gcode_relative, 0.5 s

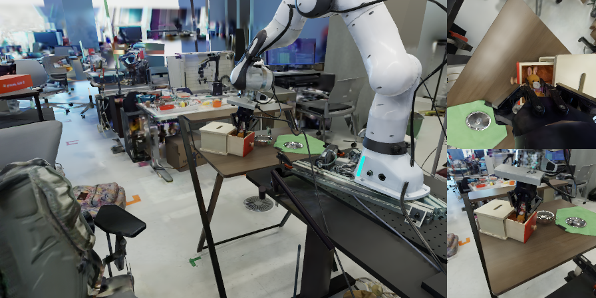R 592 192 94, 4 16 -99, 78 61 13, 32. Camera -619 849 554, 85 -39 -36, -43 -91 -1

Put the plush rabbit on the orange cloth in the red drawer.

G91 G1 X0.7 Y0.5 Z0.6 A0.0 B0.0 C0.0 S0.2
